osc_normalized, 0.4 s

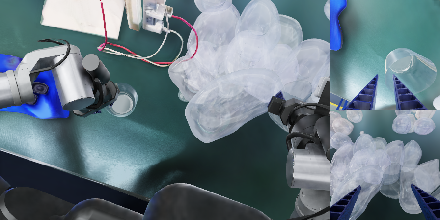R 434 -191 217, 67 6 -74, 2 -100 -7, 103. L 289 264 64, 5 -6 -100, 75 -66 8, 30. Camera 136 37 1108, 19 7 -98, 34 -94 0

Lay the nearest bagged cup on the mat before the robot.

[-0.101, 0.232, -0.098, 0.057, 0.488, -0.254, -1.00, -0.085, 0.137, 0.480, -0.003, 0.001, -0.009, -0.48]
